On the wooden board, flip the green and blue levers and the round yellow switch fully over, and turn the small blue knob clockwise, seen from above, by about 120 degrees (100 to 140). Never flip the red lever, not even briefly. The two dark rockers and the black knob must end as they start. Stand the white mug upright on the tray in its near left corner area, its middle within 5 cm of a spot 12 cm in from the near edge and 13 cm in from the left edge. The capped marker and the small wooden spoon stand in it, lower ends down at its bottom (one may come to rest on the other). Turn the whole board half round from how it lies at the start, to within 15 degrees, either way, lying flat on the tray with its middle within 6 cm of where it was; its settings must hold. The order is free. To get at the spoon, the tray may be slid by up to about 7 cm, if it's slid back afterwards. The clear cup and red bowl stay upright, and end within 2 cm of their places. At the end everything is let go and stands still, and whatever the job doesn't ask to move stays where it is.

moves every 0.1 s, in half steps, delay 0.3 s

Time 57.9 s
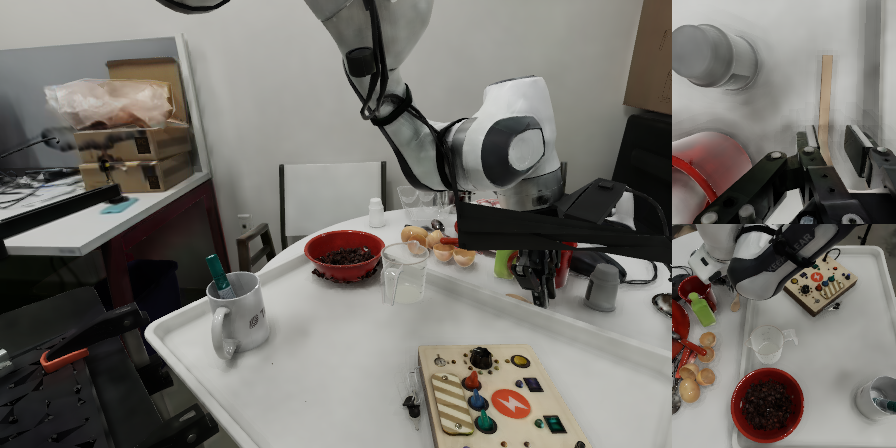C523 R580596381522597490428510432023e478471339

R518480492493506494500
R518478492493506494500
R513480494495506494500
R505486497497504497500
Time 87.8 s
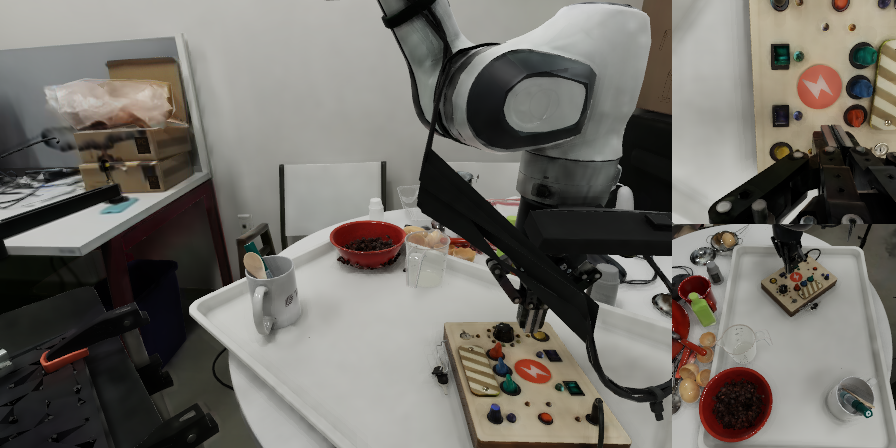C523 R555581347489599500401489507000e476439327

R478518499497498517534
R485506505496498511524e506512499
R487492501497500508515
R489486496496500506506
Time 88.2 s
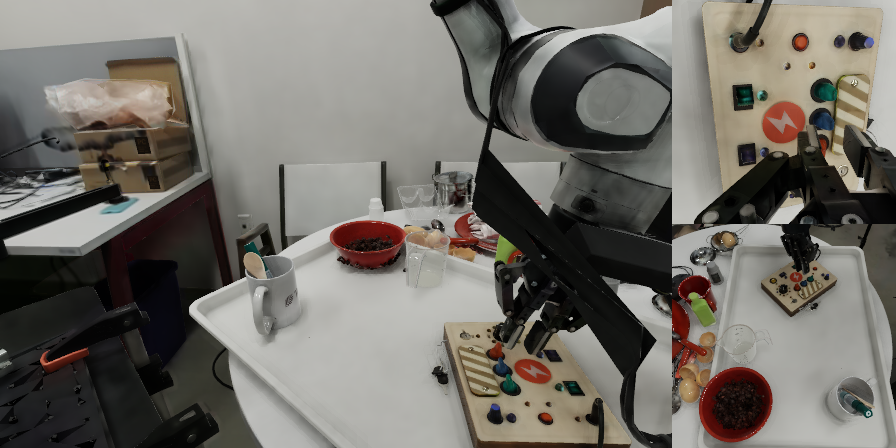C523 R550583341469595503405469506026e480443321

R489482490494500507500
R490484489494500505500
R491488491
R493492494
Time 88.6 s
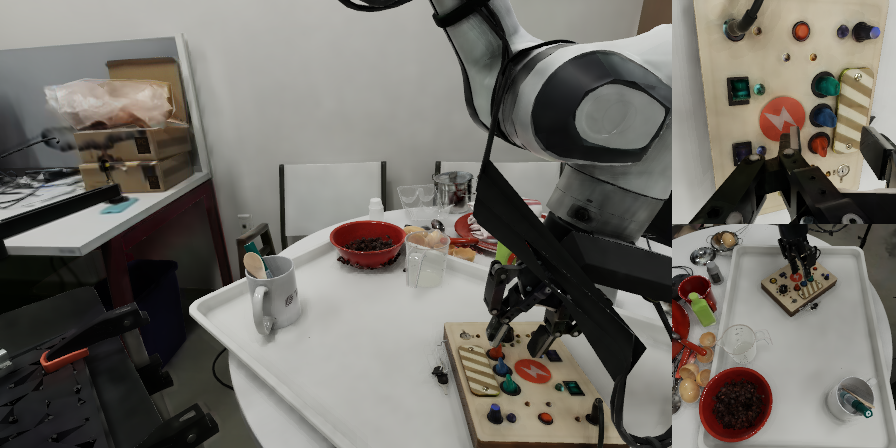C523 R549584343467594504406467505046e482445321

R494494496
R495494498
R496496500
R496498500
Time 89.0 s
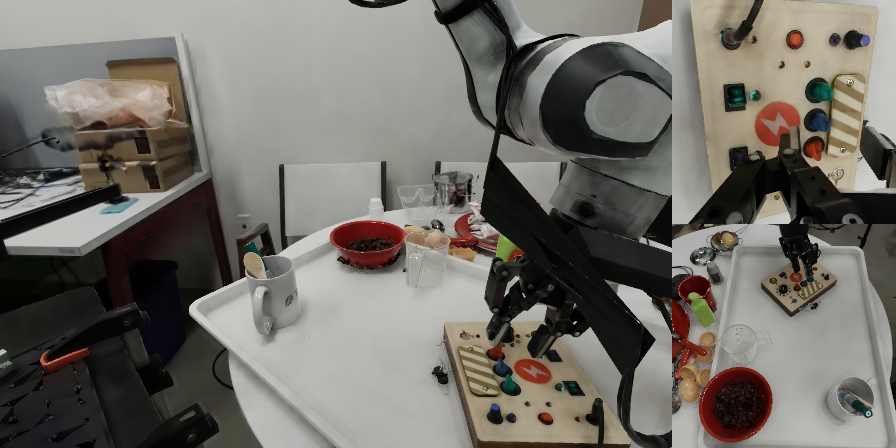C523 R549583342465594502406465505046e482445321

R494498501
R494500501
R496500500
hold
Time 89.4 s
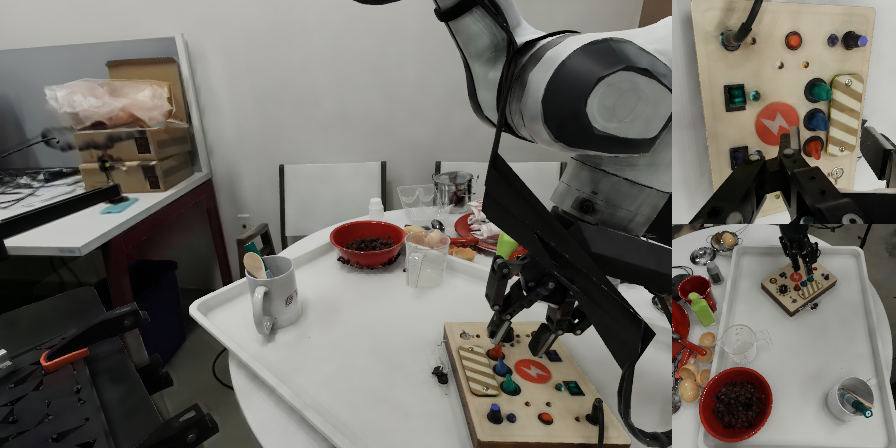C523 R549583342465594502406465506046e481444321

hold
hold
hold
hold
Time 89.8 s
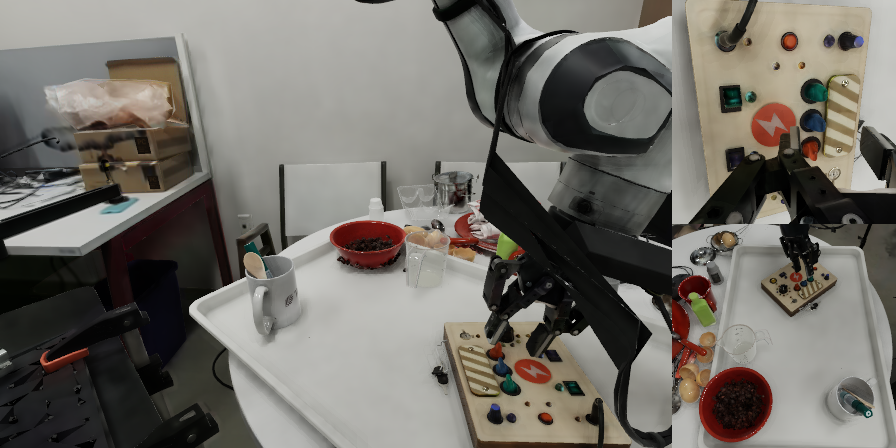C523 R548583342465594501407465506046e481444321

hold
R504514498
R504524500
R504524500
R507532501
R509536500
R510536502
R512538503
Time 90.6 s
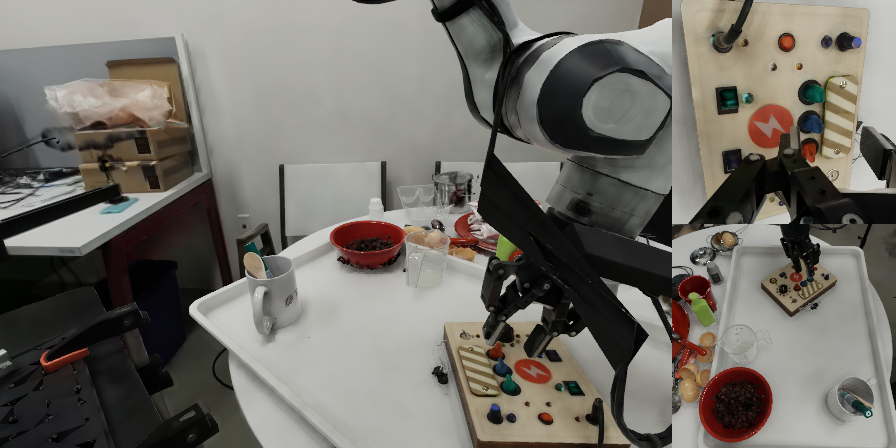C523 R547583342464593501407464506046e481444321

R513536505
R516536506
R516536506
R517532508
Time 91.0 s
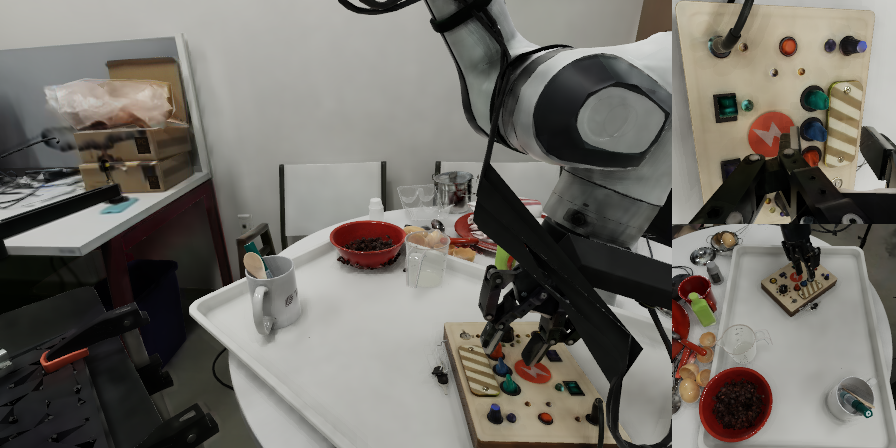C523 R547586341464593501407464506046e482445321

R519526509
R519522509
R519520509
R519518509
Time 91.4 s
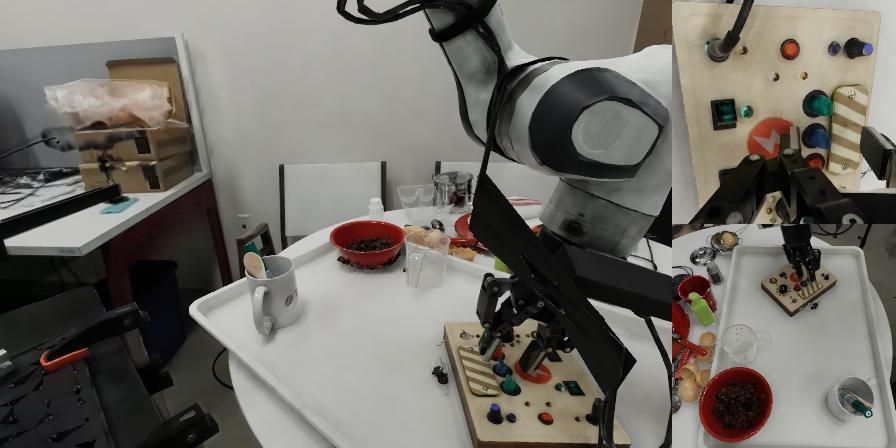C523 R546588341464593500407464506046e482447321

R519518509
R517518508
R511514506
R508510503
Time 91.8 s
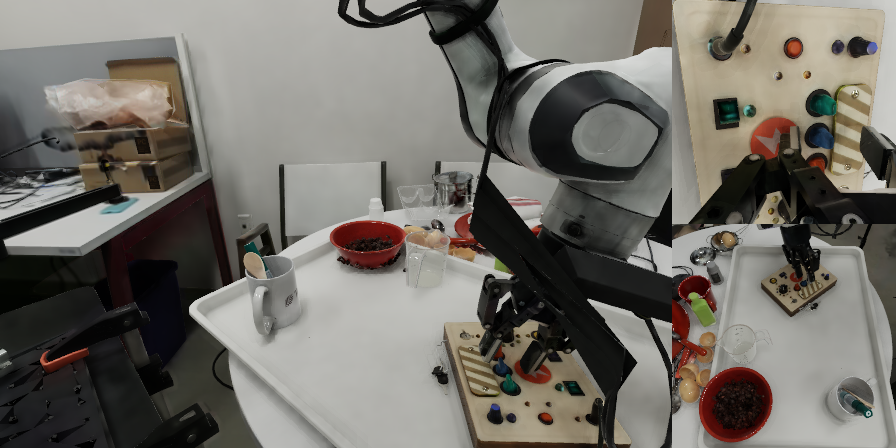C523 R547589341465594500407465506046e482447322

R503506501
R500506500
R497506499
R496506500
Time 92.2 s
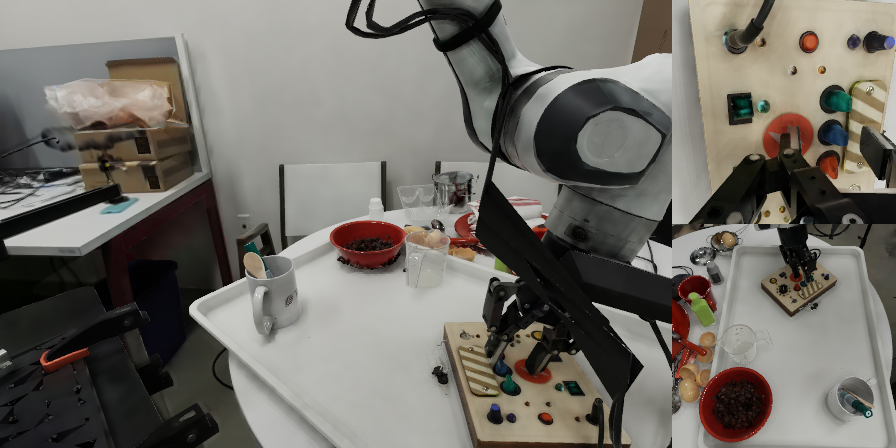C523 R549590342466594501406466506046e483449322

R496506500502502499464
R496506500502502499464
R494506501501502502468
R491504500501500502477
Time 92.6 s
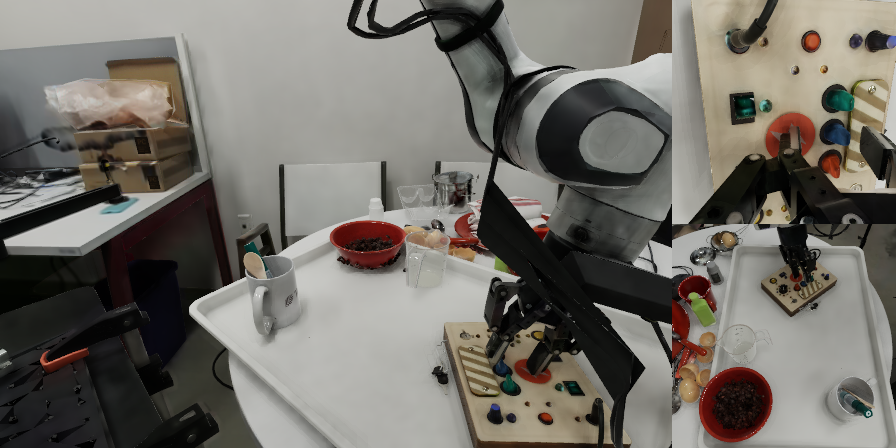C523 R549590342466594501406466506042e483450321

R493504499500500500487
hold
R499504498
R499504498
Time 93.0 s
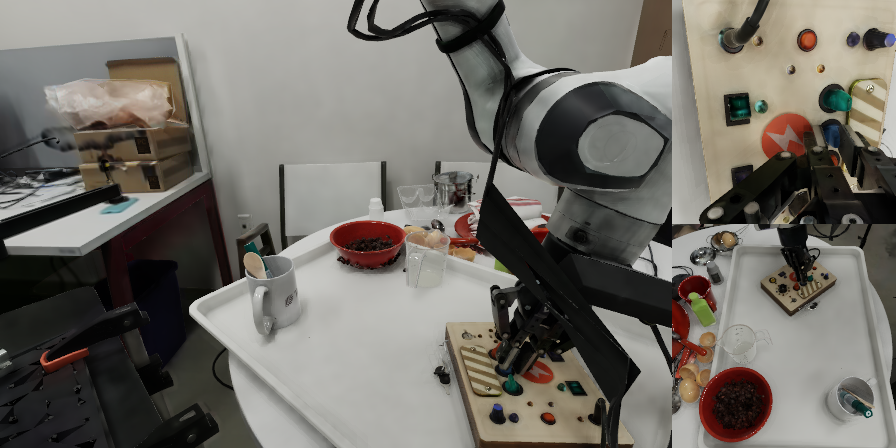C523 R549590342465594502406465506012e483450321

R499504498
R499504498
R499504498
R499504498
R499504498
R501494497
R503486497
R505478497
R507470497
R509454496499500498510
R509438496499500498510
R502438475500500500534
R492444455500500500526
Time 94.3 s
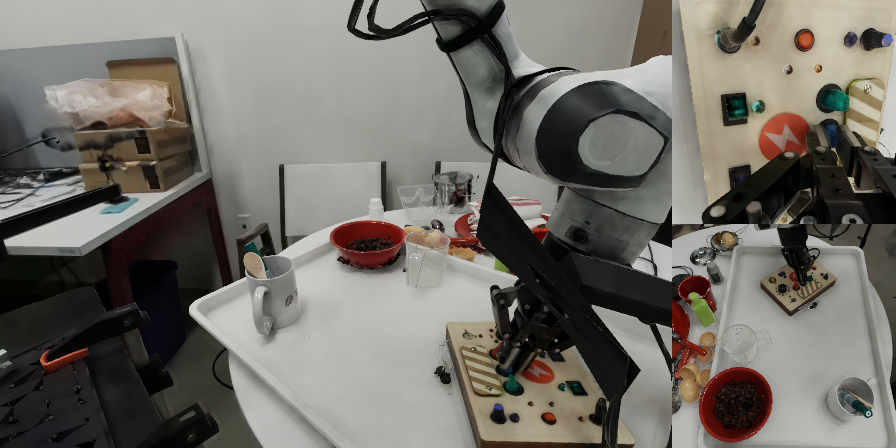C523 R549590342465594502406465506012e483449321

R483454455499500503524
R475472454500498504514
R473486462500496504505
R474496472
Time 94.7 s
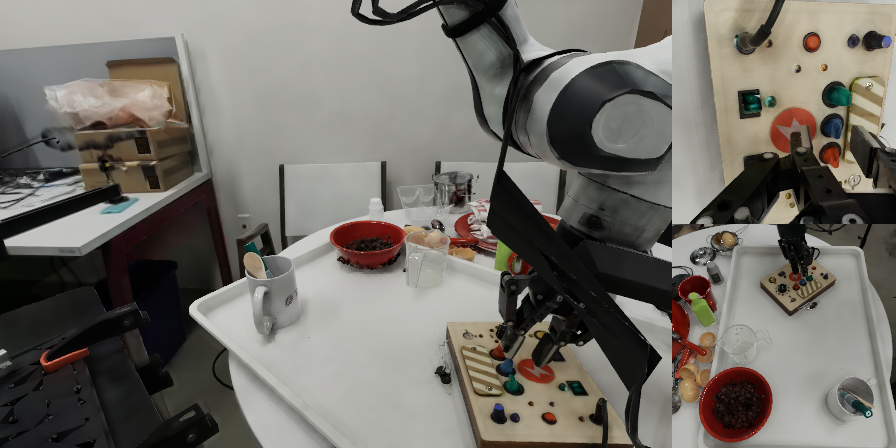C523 R552586341467594503406467507036e483448320

R478502481
R484504490
R488500492
R491502495
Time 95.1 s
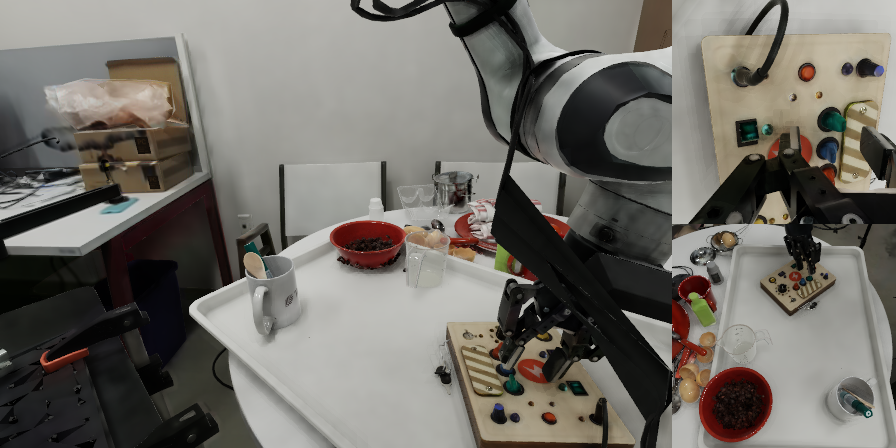C523 R550587336466594503406465507046e484447318

R494502496
R495498498
R497500497
R497506497
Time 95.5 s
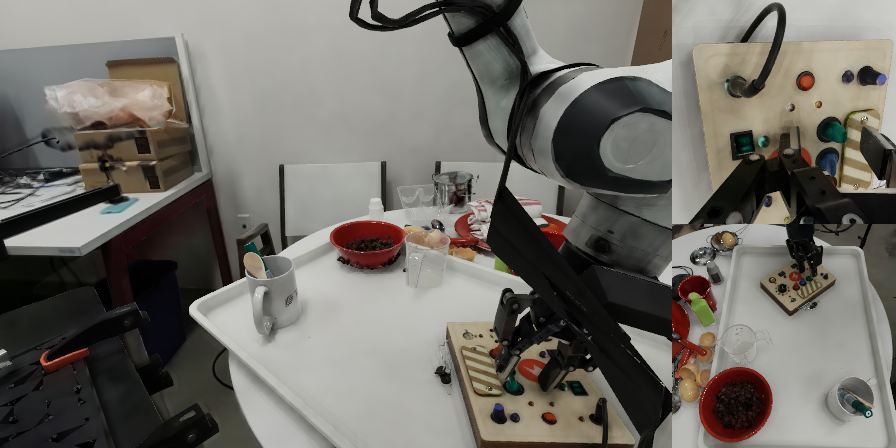C523 R549590335465594502407465507046e484448318

R497506497
R497506497
R497506497
R497506497
R497506497
R497506497
R497506497
R497506497
R497506497
R497506497499498498464
R497506497499498498464
R495506498500498500468
R490504498500498500477
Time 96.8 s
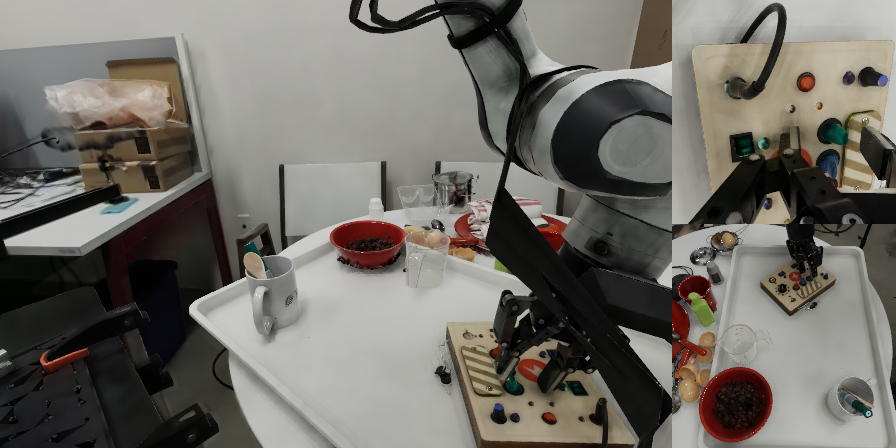C523 R549590335465594502407465507044e484449319

R492502497500498500487
R500500500
R500500500500500500500
hold
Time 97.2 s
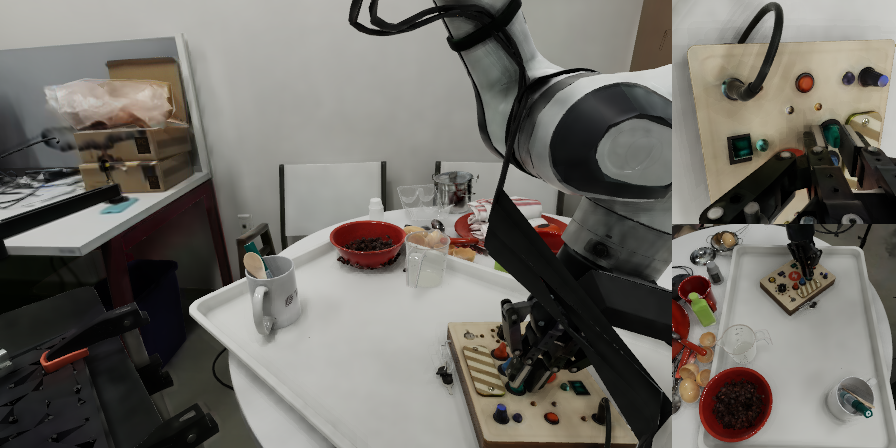C523 R549590335465594502407465507012e484449319

hold
R500494500
R502486499
R506478499
R509468500
R509450500500500500510
R511434499500500500510
R499430494501486493523
R485430487502474486516
R470438479503464479514
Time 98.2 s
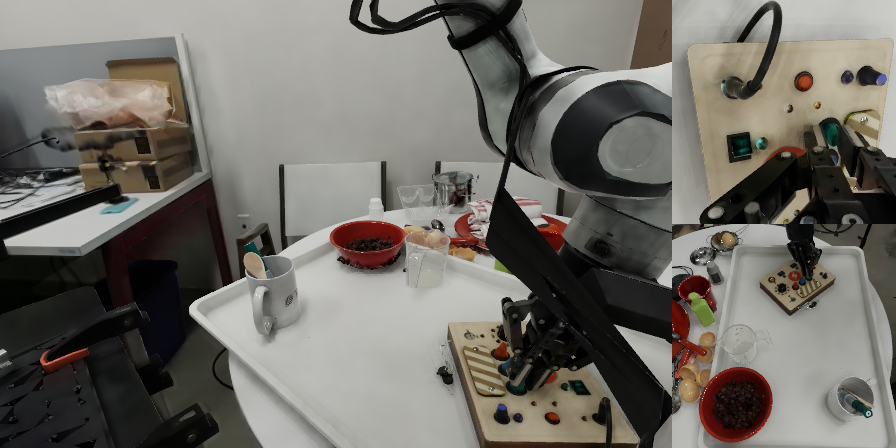C523 R550590336465594503406465507016e484448319

R456446476502458475500
R447450476503456472500
R443450478503456472500
R450452481502466479500
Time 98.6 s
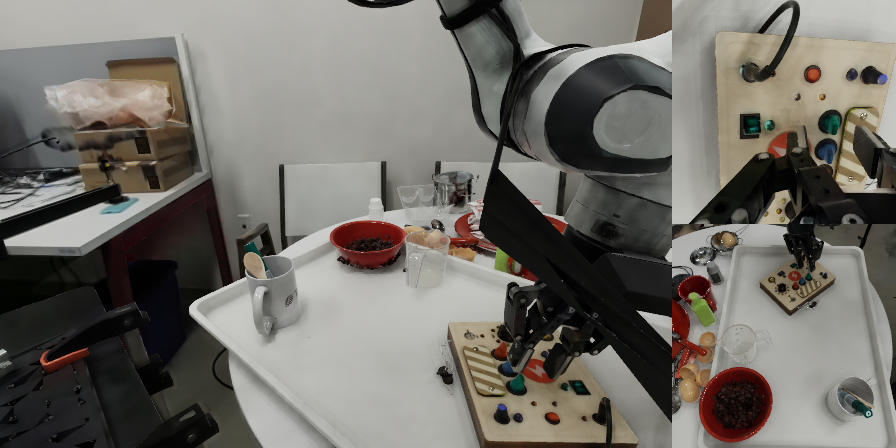C523 R552586335473596502404473496036e482443318

R453452480501470482500
R458452482501472484500
R464454484501472484500
R467458486500478487500
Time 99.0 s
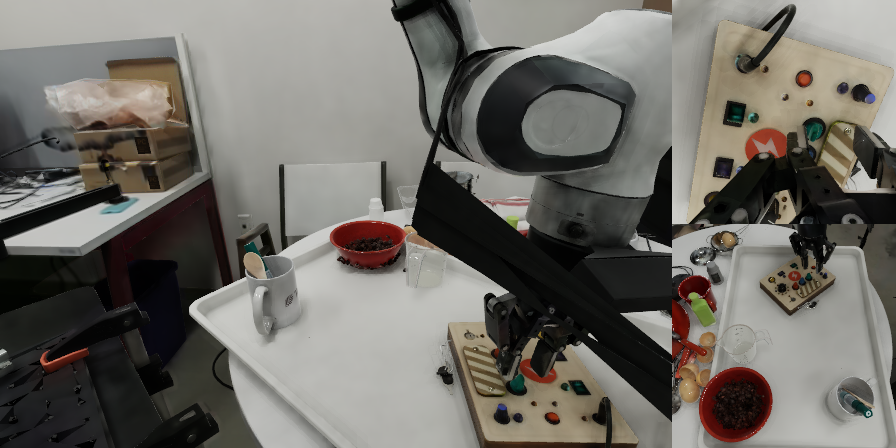C523 R547584333486599499404486476036e477434318

R468458488500478487500
R468460488502476486500
R468460488502474486500
R471460489502480490500
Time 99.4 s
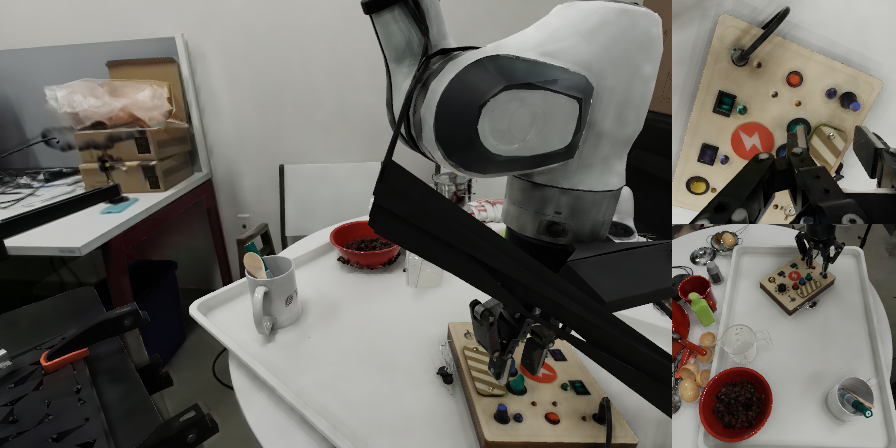C523 R545583331492600499406493467036e475430317

R476462491501486493500
R483462492501492497500
R487466495
R489468494
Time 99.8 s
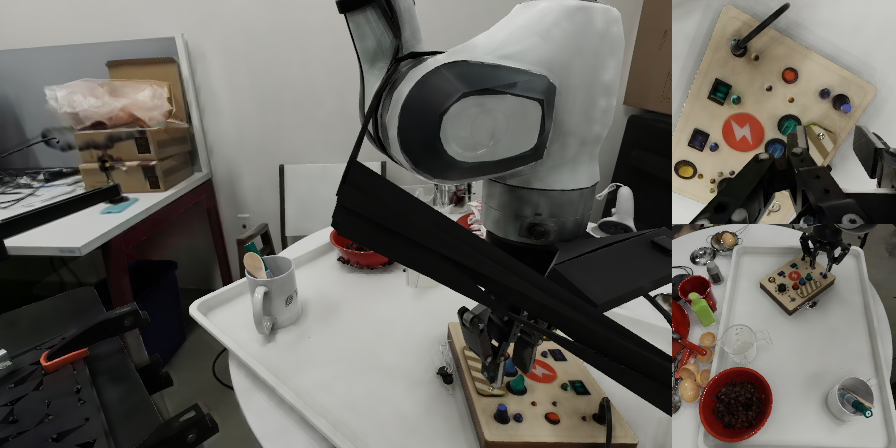C523 R542582330499600499410499457036e473428317

R489468494
R489470496
R492476497
R495486498
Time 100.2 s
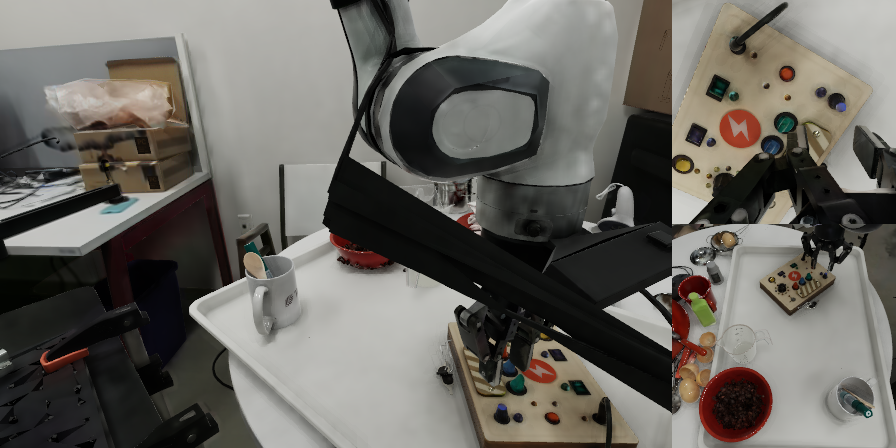C523 R541581330499600499410499456036e472426316

R496496500
R498504501
R501508502
R503508501
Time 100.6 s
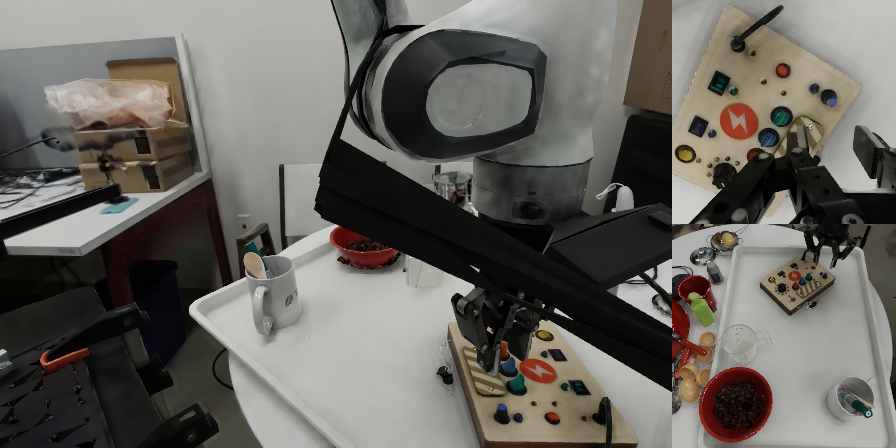C523 R540577329500600500411500455036e470423314

R504506500
R504506500
R504506500
R504506500
R504506500
R505504502
R505504502
R505502502
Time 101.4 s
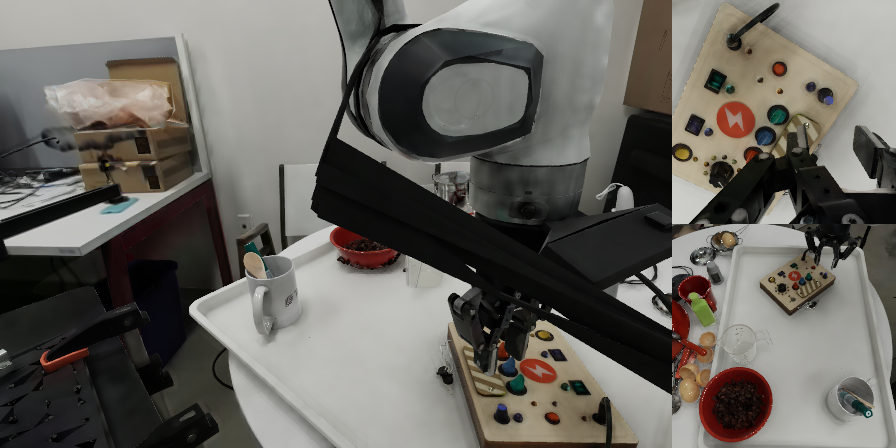C523 R540577329500600500411500455036e470423314

hold
hold
hold
hold
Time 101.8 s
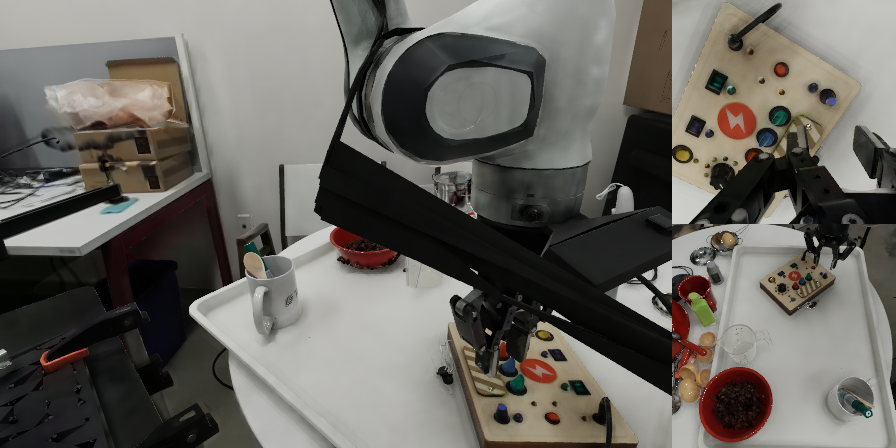C523 R540578330499600500411499455036e470423315

hold
R499510487
R497522475
R498534468
R499542465
R502546477
R507548490502500495500
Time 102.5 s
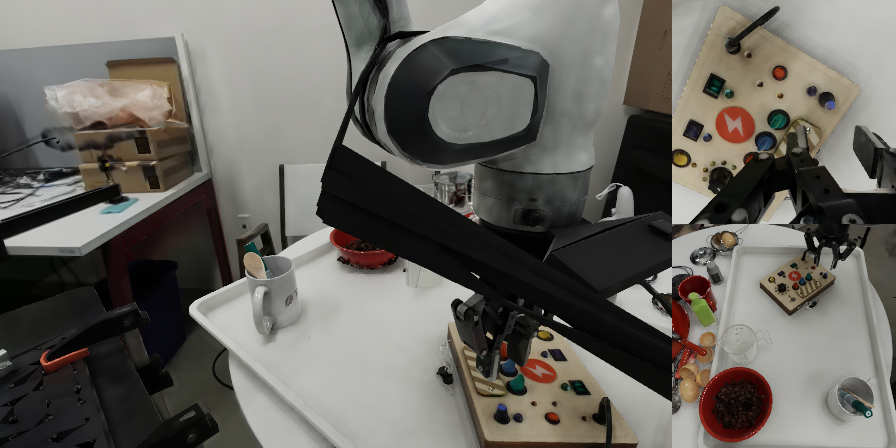C523 R540579328499600499410498455036e471424314

R508548503504498494500
R509548509504498494500
R509536509504498494500
R510522507504500494500
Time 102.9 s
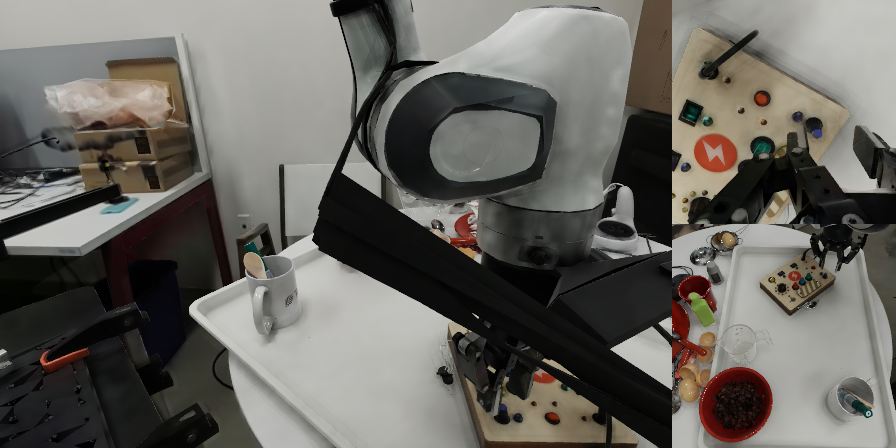C523 R539585323497600499410497456036e474428313

R510510507504500494500
R510502507504500494500
R510500507502500495464
R507500506502500495464
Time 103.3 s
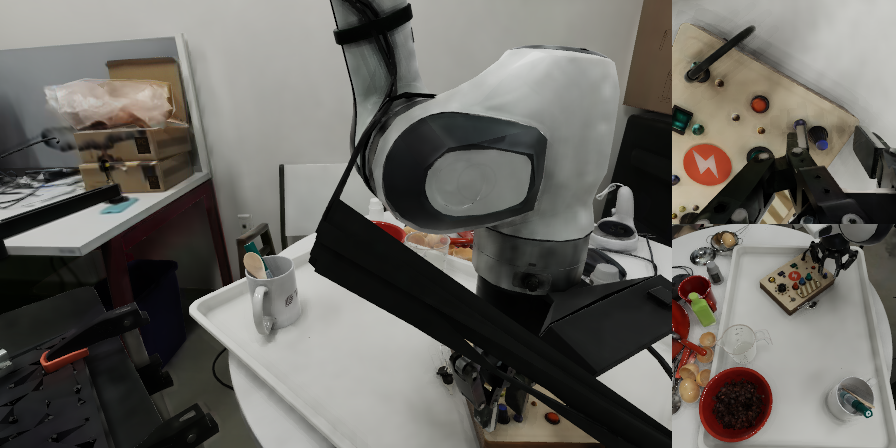C523 R539590324498600499410497456036e477431314

R504500505503500497467
R502502504501500497477
R498502501502500499487
R497502499500500500488
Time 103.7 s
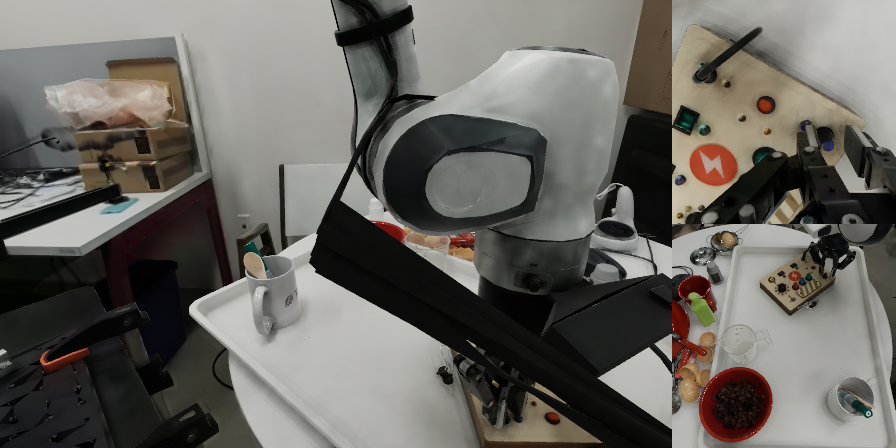C523 R540590324499600499410499456018e477432314

R497502499500500500488
R497502499500500500488
hold
hold
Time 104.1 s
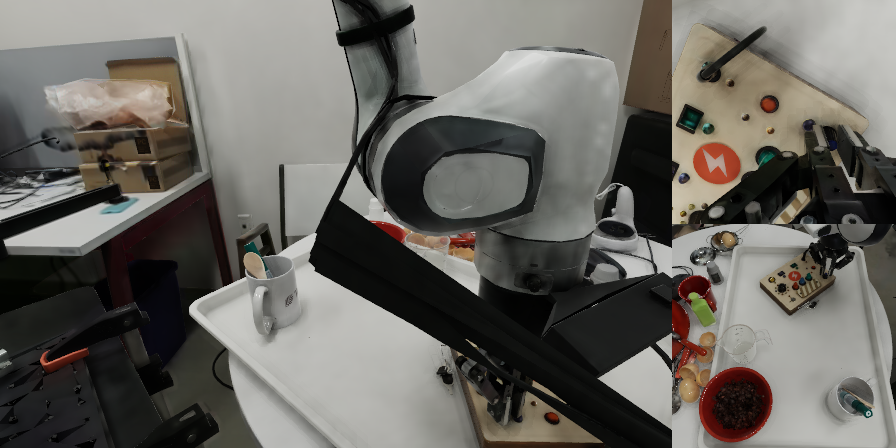C523 R540590325500600500410500456012e477432314

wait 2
R497502499500528500490
R497502499500558500490
R497502499500600500490
R498502501497628499490
R498502501496646500490
R498502501495654503490
R500502500496658502490e480510558
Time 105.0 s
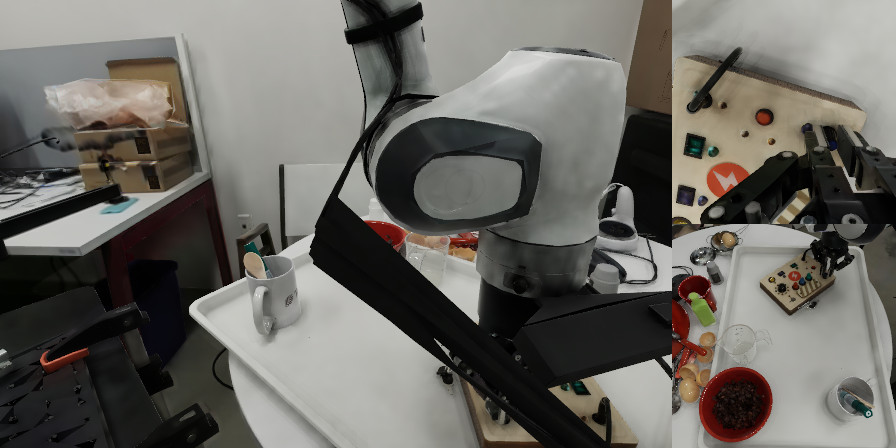C523 R540590325500600502401500485012e477432315

R500502500497658503490e481512555
R500502500498660505490
R500502500498660505490
R500502500498644505490
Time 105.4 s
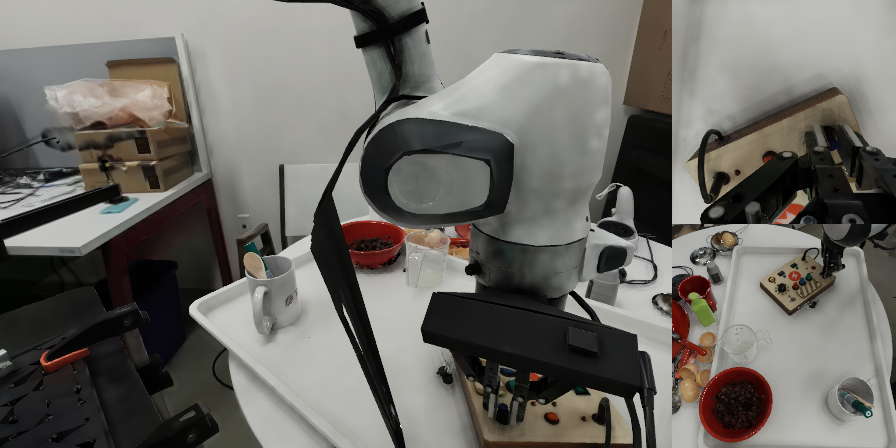C523 R540590325502600501418501558012e474433323

R501502502500626504490
R501502502500584504490
R501502502500548504490
R501502502501524506516
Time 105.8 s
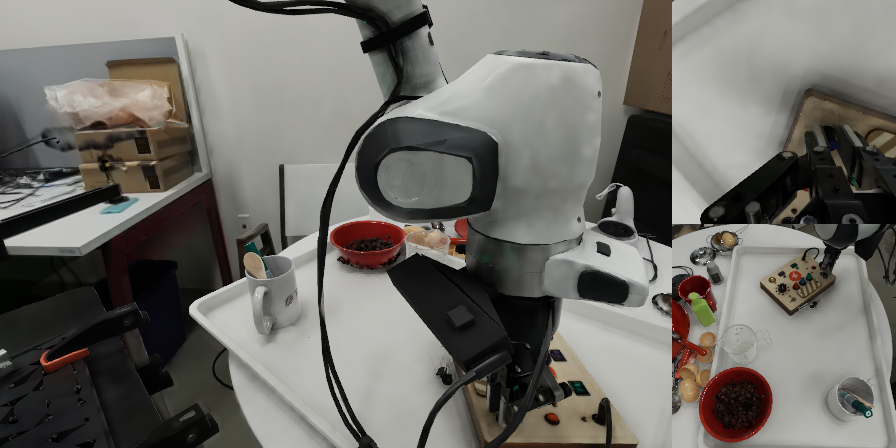C523 R540590324502600500481500598012e471434329

R501502502501514506516
R501502502501510506516
R504500505500506504508
R505496506
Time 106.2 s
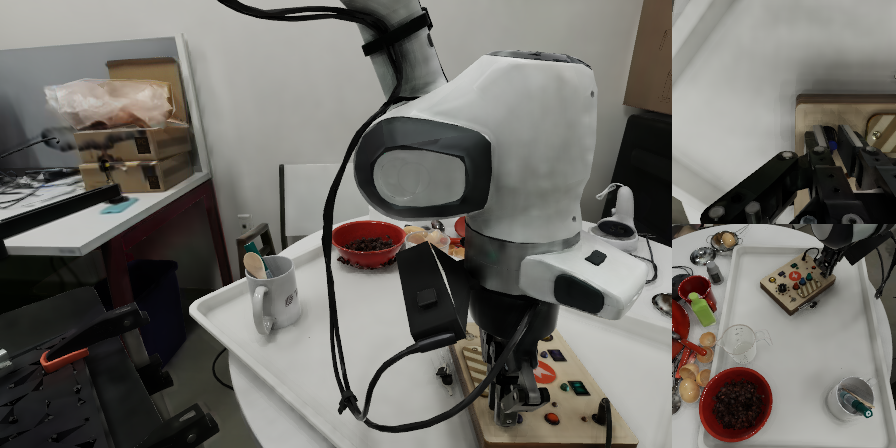C523 R540590324503600500506500600016e470435332

R504494509
R501494506
R499496503
hold
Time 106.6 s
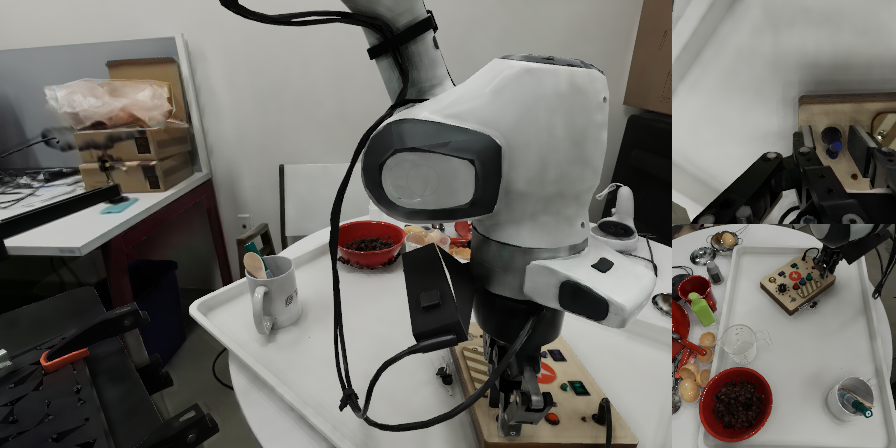C523 R540591324501600500509500600028e470436333

R497500497
R497500495
R497478497
R497456497
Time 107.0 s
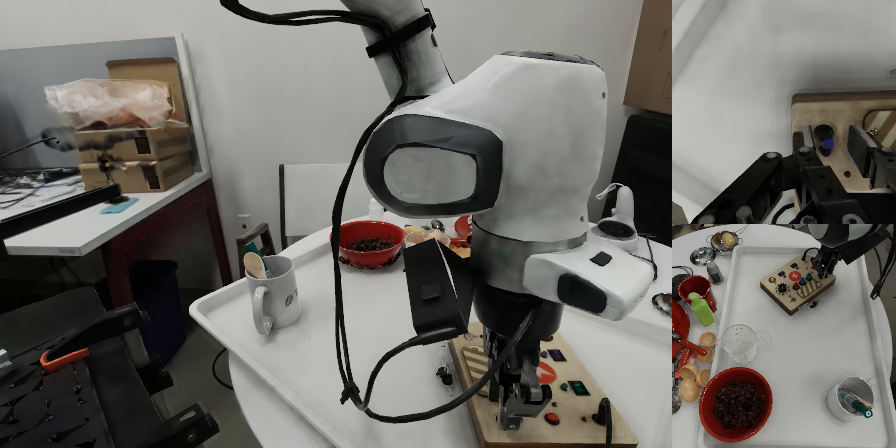C523 R541590325501600500510500600028e470436334

R501432513501518502517
R504414529501536502517
R510426555503564501514
R513448571502582499505
R518474582502596499500
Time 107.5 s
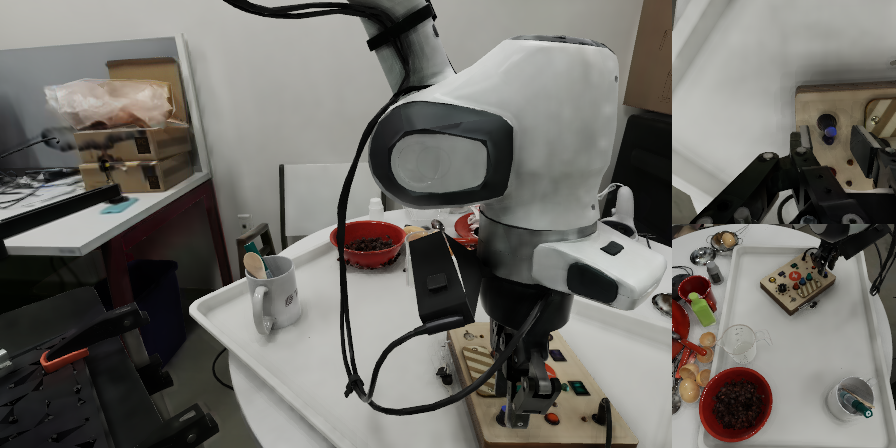C523 R542586324500600499514501599036e468435335

R527490582500602500500e479526545
R535500581500606500500e486540546
R542506576500608500500
R545508574500608500500
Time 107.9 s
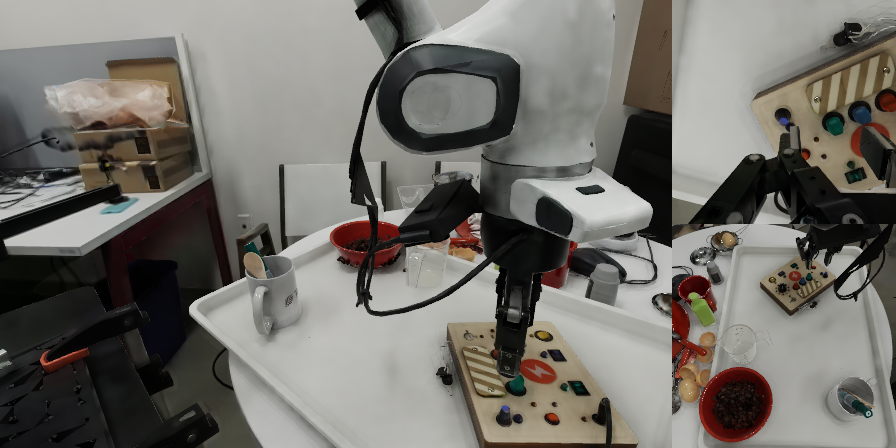C523 R545577336500600500557500582046e461432340

R546510576499610498500
R544514577499602498500
R543520573499596498500
R534538555502570499500
